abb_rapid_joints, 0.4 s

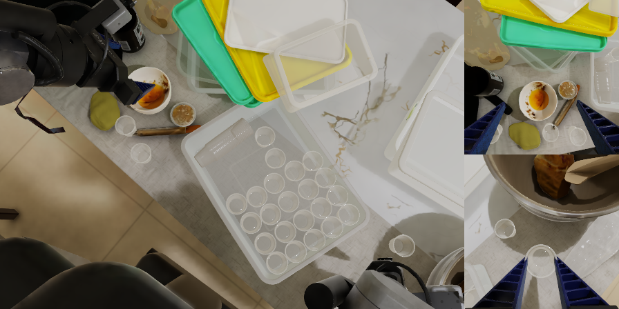R joints -60 -71 74 -143 -43 102 50, 277 -302 105, 34 -43 -84, -78 -63 1, 40. L joints -3 38 25 -138 53 101 86, 345 312 178, 55 -16 -82, -27 -96 1, 103. Camera 186 -15 821, 19 13 -97, 57 -82 0
T_ROB_R: MoveAbsJ [-59.7,-71.3,74.5,-143.1,-42.8,102.2,49.5], vmax, fine, tool0;
T_ROB_R: g_MoveTo 39.9;
T_ROB_L: MoveAbsJ [-2.8,37.8,25.3,-138.4,53.0,100.6,86.2], vmax, fine, tool0;
T_ROB_L: g_MoveTo 103.4;

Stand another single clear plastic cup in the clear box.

T_ROB_R: MoveAbsJ [-61.9,-72.0,75.5,-143.9,-43.9,101.9,50.2], vmax, fine, tool0;
T_ROB_R: g_MoveTo 37.6;
